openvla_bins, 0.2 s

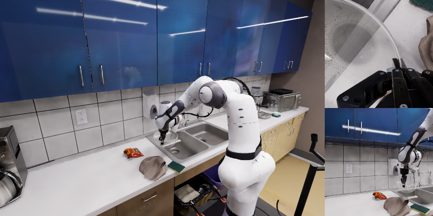R 0 265 1190, -6 88 47, -29 44 -85, 3. Camera 758, 0 -95 -30

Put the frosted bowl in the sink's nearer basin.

156 139 154 128 128 128 0
